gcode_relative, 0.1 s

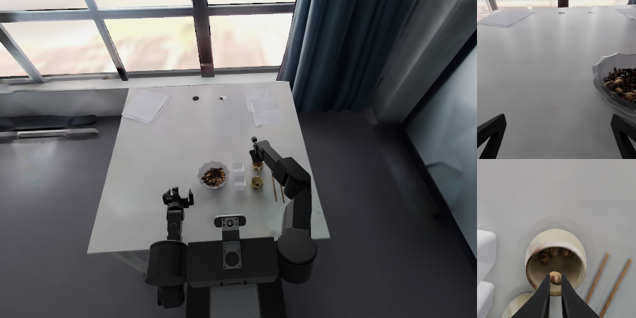R 622 -173 84, 12 2 -99, 26 -96 1, 10. L 433 254 125, 94 0 -34, -1 -100 -3, 99. Camera -176 -9 1321, 55 -3 -83, -6 -100 0

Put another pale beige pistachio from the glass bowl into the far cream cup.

T1 G91 G1 X1.1 Y0.4 Z-6.8 A0.0 B0.0 C0.0 S5.8
